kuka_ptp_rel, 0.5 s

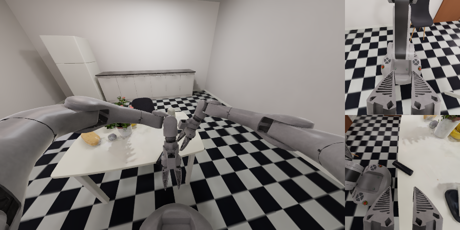R joints 17 -36 -78 -80 13 -25 71, 535 -28 104, -9 43 -90, 98 21 0, 76. L joints -34 28 112 -93 -15 -28 -77, 273 28 95, -50 -3 -87, -5 100 0, 59. Base. Camera 49 24 678, 84 0 -54, 0 -100 0

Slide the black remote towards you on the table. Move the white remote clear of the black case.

R: GRIP(77.5)
L: GRIP(60.1)
SET_base({forward 18.3, left 16.4, turn_left -1.75})
